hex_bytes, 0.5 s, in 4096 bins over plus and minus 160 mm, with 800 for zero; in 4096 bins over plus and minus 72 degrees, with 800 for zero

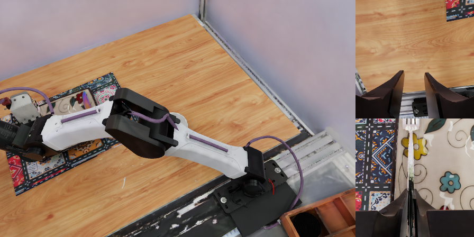R -431 666 407, -43 51 74, 87 4 49, 8. L -540 547 169, -12 92 37, 95 0 32, 30. Camera 721, -3 83 56, 100 4 0

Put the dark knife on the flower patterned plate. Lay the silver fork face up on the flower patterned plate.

7E57F98127FE7FF801FFF7FB7FD7FD806806804A73
